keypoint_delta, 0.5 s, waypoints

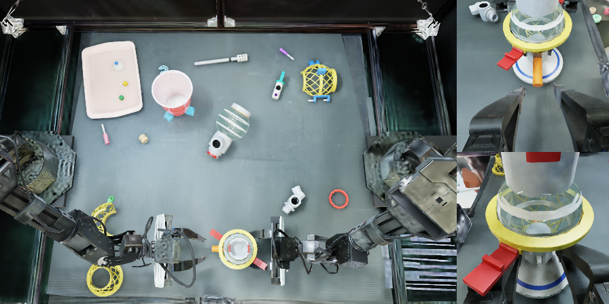R 31 897 13, -97 26 3, 3 0 100, 32. L -55 876 13, 87 49 2, 3 -1 -100, 28. Camera 934, 1 96 27, 100 -1 0

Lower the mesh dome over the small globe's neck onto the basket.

R500500500501500532499500468 L497500500500500494500500503
